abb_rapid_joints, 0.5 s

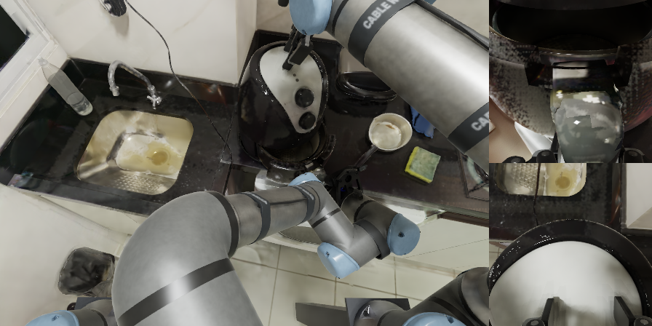R joints -63 -105 -79 -76 105 -54, 605 -109 330, 4 31 -95, 99 -13 0, 58. L joints -150 -134 -89 -44 140 -87, 401 -214 46, 68 35 -65, 46 -89 0, 46. Camera 89 -4 773, 45 0 -89, 0 -100 0
T_ROB_R: MoveAbsJ [-62.6,-104.9,-78.6,-75.7,104.8,-54.2], vmax, fine, tool0;
T_ROB_R: g_MoveTo 58.4;
T_ROB_L: MoveAbsJ [-150.3,-134.0,-89.4,-44.0,139.6,-86.6], vmax, fine, tool0;
T_ROB_L: g_MoveTo 46.2;

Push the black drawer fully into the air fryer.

T_ROB_R: MoveAbsJ [-62.6,-105.1,-78.6,-75.9,104.8,-54.2], vmax, fine, tool0;
T_ROB_L: MoveAbsJ [-148.0,-133.6,-90.5,-40.5,139.5,-83.2], vmax, fine, tool0;
T_ROB_L: g_MoveTo 46.4;
